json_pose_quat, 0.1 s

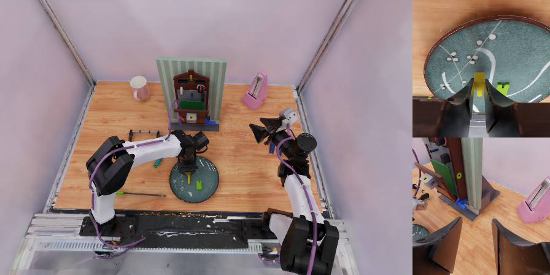R 335 -248 255, 80 60 4, 60 -80 0, 44. L 218 11 36, 13 -2 -99, 5 -100 2, 14. Camera -120 -49 917, 50 -1 -86, 1 -100 2
{"right": {"position": [0.335, -0.248, 0.255], "rotation": [0.227, -0.657, -0.218, -0.685], "gripper": 0.044}, "left": {"position": [0.218, 0.011, 0.036], "rotation": [0.011, 0.998, 0.026, 0.064], "gripper": 0.014}}

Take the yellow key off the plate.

{"right": {"rotation": [0.226, -0.656, -0.218, -0.686], "gripper": 0.045}, "left": {"position": [0.215, 0.025, 0.076], "rotation": [0.002, 0.997, 0.022, 0.076], "gripper": 0.000}}
